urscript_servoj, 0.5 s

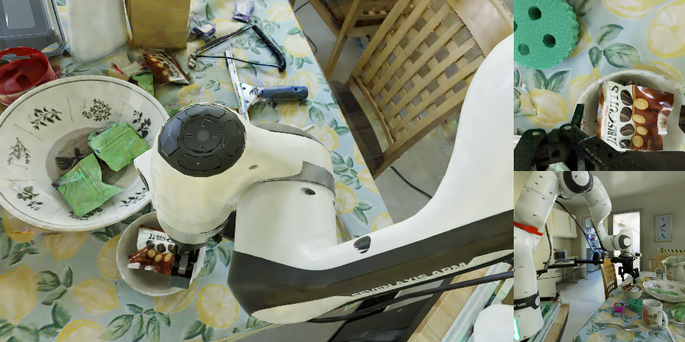R joints 14 25 19 -118 -16 143 6, 511 315 114, 5 2 -100, -61 79 -2, 83. Camera 379 432 720, 22 -43 -88, -69 -70 17
servoj([0.2377, 0.4360, 0.3244, -2.0645, -0.2779, 2.5034, 0.1019])
rq_move(1)

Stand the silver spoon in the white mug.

servoj([0.1640, 0.2311, 0.3352, -2.3062, -0.1910, 2.5472, 0.1300])
rq_move(0)
